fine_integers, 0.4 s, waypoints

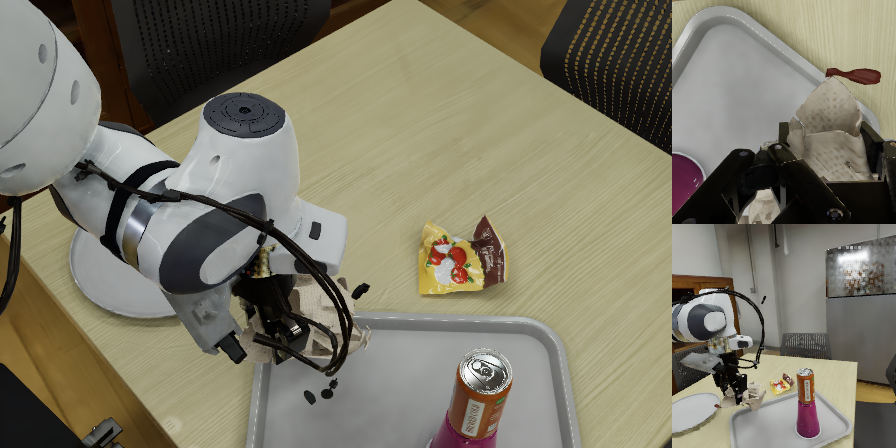R 398 -14 164, 0 0 -100, 24 97 0, 51. Camera 53 -414 977, 49 42 -76, 65 -76 0
39797,-1391,16446,-3717,-31168,58,5111

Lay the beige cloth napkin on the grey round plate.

39939,15919,16370,-3904,-31152,17,1147
